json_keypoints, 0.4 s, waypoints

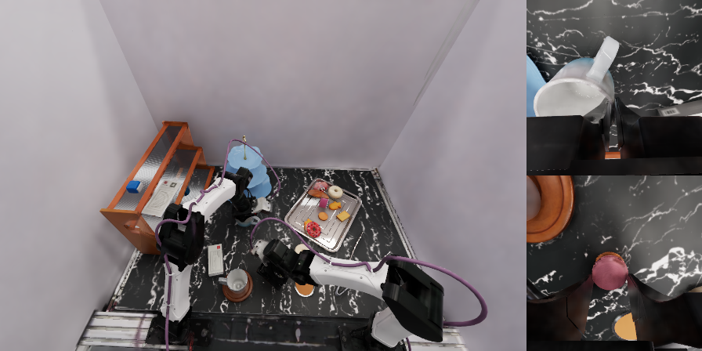R 177 8 30, 24 43 -87, 87 -49 0, 43. L 380 135 76, -1 -34 -94, -100 3 0, 7. Camera -77 50 847, 68 1 -74, 4 -100 2
{"right": {"points": [148.2, -43.6, 134.7, 149.9, 23.6, 30.4, 204.8, -7.6, 30.3]}, "left": {"points": [381.9, 175.6, 188.6, 367.1, 135.8, 75.6, 393.6, 135.0, 75.5]}}

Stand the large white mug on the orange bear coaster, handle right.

{"right": {"points": [148.3, -45.5, 126.1, 138.9, 24.6, 20.5, 211.9, -16.9, 19.8]}, "left": {"points": [381.9, 175.7, 188.6, 370.3, 135.7, 75.6, 390.3, 135.1, 75.5]}}
